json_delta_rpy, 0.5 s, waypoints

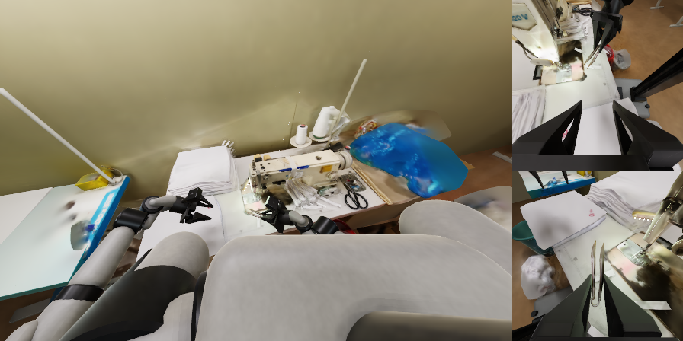R 336 40 81, 30 78 -54, 93 -38 -3, 18. L 324 255 147, 5 -78 -62, -100 -6 -1, 49. Base. Camera 63 61 669, 68 2 -74, 0 -100 -2

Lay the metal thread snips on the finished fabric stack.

{"right": {"position": {"x": -19.3, "y": 49.2, "z": 36.9}, "rotation": {"roll": -0.1, "pitch": 0.0, "yaw": 20.8}, "grip": 0.00}, "left": {"position": {"x": 0.0, "y": 1.1, "z": 0.0}, "rotation": {"roll": 0.1, "pitch": -0.1, "yaw": 0.2}, "grip": 0.55}, "base": {"forward": -0.1, "left": -0.1, "turn_left": 0.0}}
